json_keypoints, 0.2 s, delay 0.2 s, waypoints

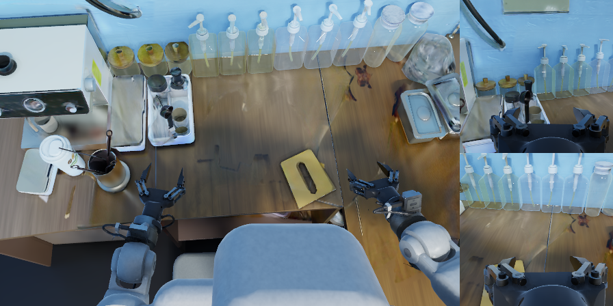R 417 -339 220, 79 20 -58, 23 -97 -1, 89. L 417 207 229, 95 -16 -26, -17 -99 0, 89. Camera 31 17 1312, 37 1 -93, 0 -100 -1
{"right": {"points": [322.0, -362.6, 289.1, 404.3, -285.6, 220.5, 430.0, -391.9, 219.2]}, "left": {"points": [302.8, 226.6, 260.0, 408.1, 153.3, 229.4, 426.4, 261.2, 229.4]}}

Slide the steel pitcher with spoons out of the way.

{"left": {"points": [289.3, 284.8, 207.8, 405.7, 228.8, 181.2, 406.8, 338.2, 180.8]}}
